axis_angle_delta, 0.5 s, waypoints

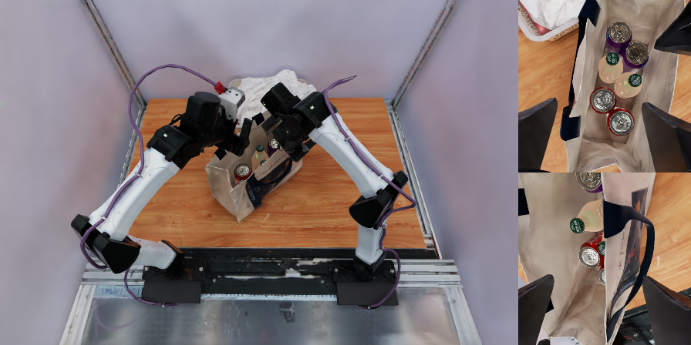R 310 -36 290, 50 0 -87, -63 -69 -36, 87. L 312 99 326, 70 -44 -57, -53 -85 0, 87. Camera -184 13 970, 50 2 -87, 1 -100 -2

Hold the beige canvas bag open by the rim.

right position: -1.8 -1.0 -4.5; rotation: -0.72 0.60 -0.34 4.9; gripper: 7.3
left position: 0.3 -1.1 -0.8; rotation: 0.07 0.27 0.96 2.1; gripper: 6.0
